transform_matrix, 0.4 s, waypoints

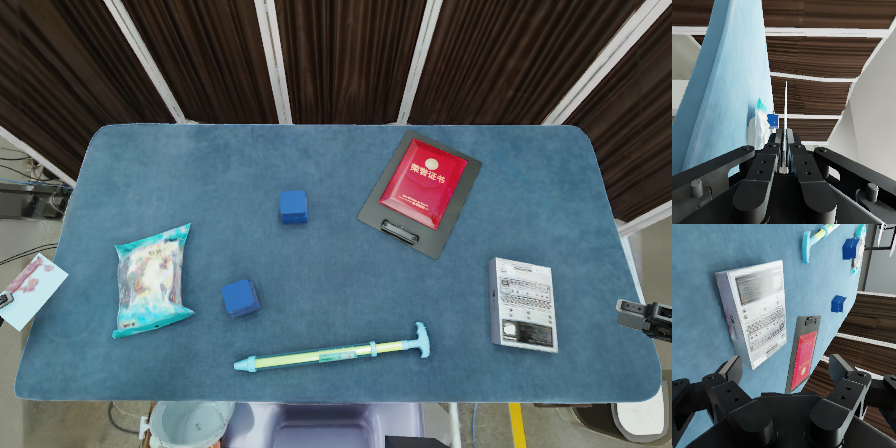R 350 -545 164, 38 73 -57, 11 58 81, 85. L 326 650 85, 66 -75 0, 0 0 100, 3. Camera 223 -23 831, 38 1 -92, 5 -100 1
right matrix: -0.919 0.113 0.377 0.350 0.370 0.576 0.729 -0.545 -0.134 0.810 -0.571 0.164; gripper: 0.085
left matrix: 0.754 0.001 0.657 0.326 0.657 0.001 -0.754 0.650 -0.001 1.000 0.000 0.085; gripper: 0.003

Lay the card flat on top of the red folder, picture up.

right matrix: -0.918 0.110 0.381 0.350 0.371 0.577 0.727 -0.544 -0.140 0.809 -0.571 0.165
left matrix: 0.756 0.001 0.655 0.326 0.655 0.000 -0.756 0.649 -0.001 1.000 0.000 0.085; gripper: 0.000
